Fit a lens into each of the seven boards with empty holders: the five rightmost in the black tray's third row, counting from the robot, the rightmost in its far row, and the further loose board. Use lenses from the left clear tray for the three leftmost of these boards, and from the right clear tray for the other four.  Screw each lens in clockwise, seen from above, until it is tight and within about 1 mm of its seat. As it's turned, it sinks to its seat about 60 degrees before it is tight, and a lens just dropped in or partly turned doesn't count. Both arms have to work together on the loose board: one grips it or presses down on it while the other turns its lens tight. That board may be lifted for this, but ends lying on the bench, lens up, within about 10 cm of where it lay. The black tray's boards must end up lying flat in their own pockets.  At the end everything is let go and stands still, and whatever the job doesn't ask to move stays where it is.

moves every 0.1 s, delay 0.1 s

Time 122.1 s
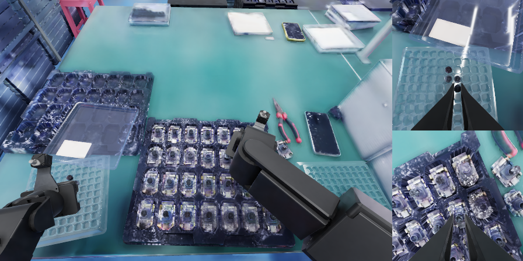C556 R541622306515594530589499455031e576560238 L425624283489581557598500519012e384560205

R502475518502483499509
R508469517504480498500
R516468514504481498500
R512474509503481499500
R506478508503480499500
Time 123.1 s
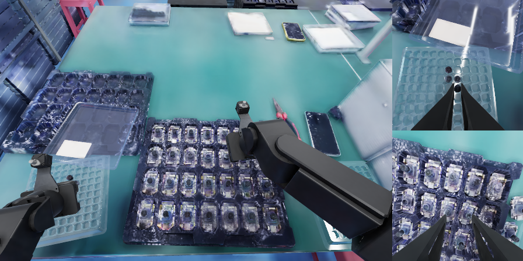C556 R534616307491595531597502522049e588551238 L425624283489581557598500519012e384560205

R502490508503482498500
R505492509503483498500
R505492510503482498500
R506491510502482498500
R506491510502483498500
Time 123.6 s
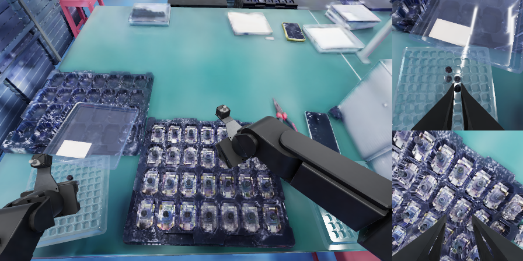C556 R526616306479594526582503557049e588547240 L425624283489581557598500519012e384560205

R506491511503483498500
R504491510503482498500
R506493511503482498500
R504494512503482499500
R504498511503482499500
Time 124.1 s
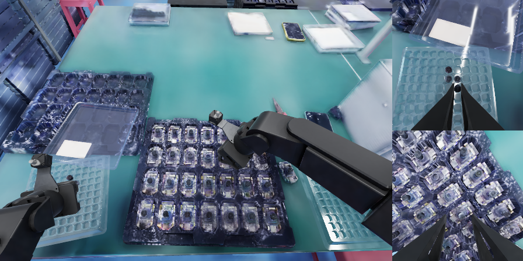C556 R525617306471594517557503582049e586543242 L425624283489581557598500519012e384560205

R506501510503483498500
R508498510502490498500
R508496510502492498500
R505494509503490499500
R505496509503489498500
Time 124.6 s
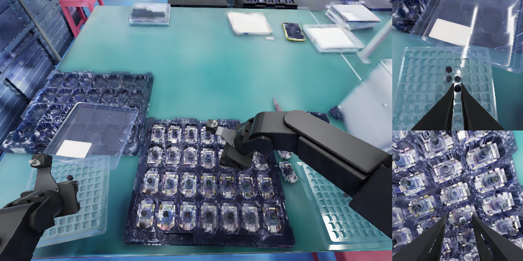C556 R525621305467594510534503594049e581540246 L425624283489581557598500519012e384560205

R504494509502492498500
R505494510502498498495
R505494509503500499495
R505494507503500499495
R505494506
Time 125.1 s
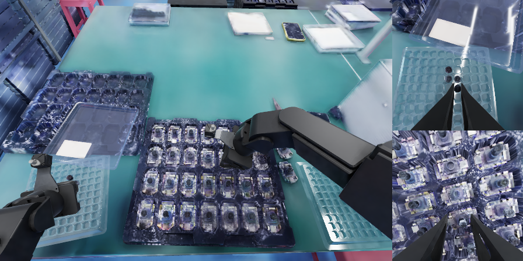C556 R525623305466594507526502597044e577539248 L425624283489581557598500519012e384560205

R504492505
R505493505
R505493505
R505493505
R503493504
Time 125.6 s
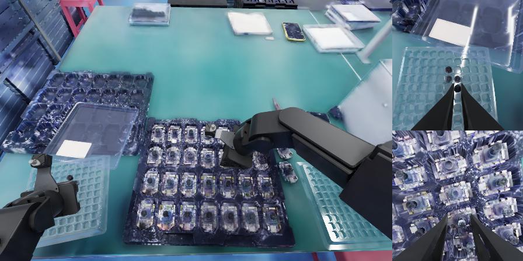C556 R525623305467594508526501596043e577539248 L425624283489581557598500519012e384560205

R502493505
R503494504
R504498502
R504500501
R503500500
